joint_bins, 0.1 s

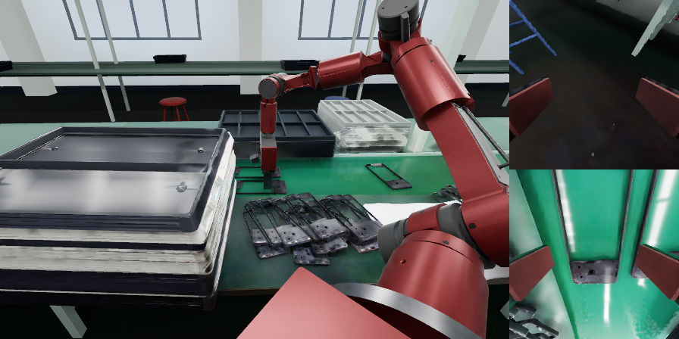R joints 40 51 -58 -73 129 74 -29, 497 -577 30, 0 0 -100, 67 -74 0, 92. L joints -80 -90 105 -102 16 45 -19, 575 406 -357, 75 -2 -66, -2 -100 1, 91. Torso joints 270. Base. Head -48 30. Camera 67 -39 456, 58 -64 -50, -74 -67 0

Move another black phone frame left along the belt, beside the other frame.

128 129 128 131 130 130 125 254 128 128 128 128 128 128 128 253 128 128 128 128 128 128
